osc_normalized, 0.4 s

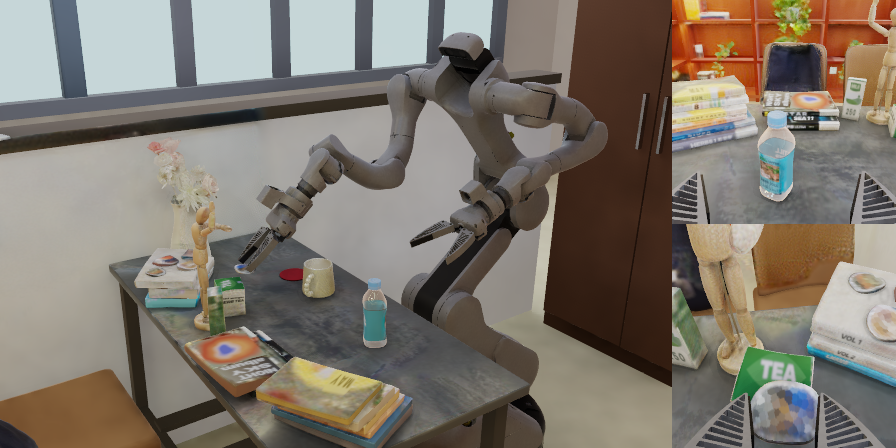R 679 -83 125, 68 -11 -72, -16 -99 0, 53. L 340 268 199, 93 1 -37, 2 -100 0, 119. Camera 1450 1490 868, -52 -78 -34, -83 56 0

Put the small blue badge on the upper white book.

[0.156, -0.238, 0.003, 0.001, -0.002, -0.003, 0.20, 0.000, 0.000, 0.000, 0.000, 0.000, 0.000, -0.98]
